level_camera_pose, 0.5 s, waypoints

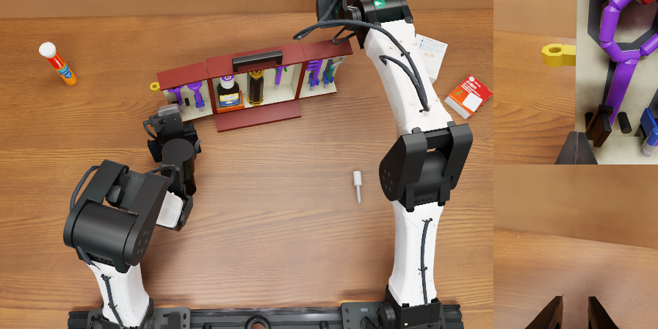R 174 713 597, -11 71 70, 99 -1 17, 20. L -169 837 396, -22 28 93, 97 -1 24, 0. Camera 919, 0 95 32, 100 0 0
R543678399489571570599499517020 L458709349478528593597499524000

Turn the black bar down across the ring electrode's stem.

R543678399489571569599499516020 L457709351474527593596499527000
